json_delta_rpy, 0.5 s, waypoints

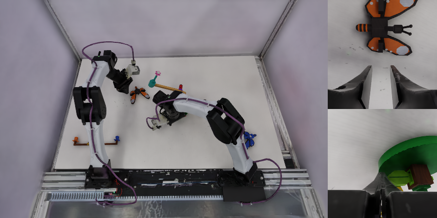R 318 -45 33, 18 -8 -98, 88 46 13, 0. L 467 246 66, 10 -50 -86, -93 -36 10, 27. Camera -150 17 968, 48 2 -88, -1 -100 -3

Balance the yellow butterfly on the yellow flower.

{"right": {"position": {"x": 15.1, "y": 5.5, "z": 4.5}, "rotation": {"roll": 0.8, "pitch": -1.8, "yaw": -0.1}}}
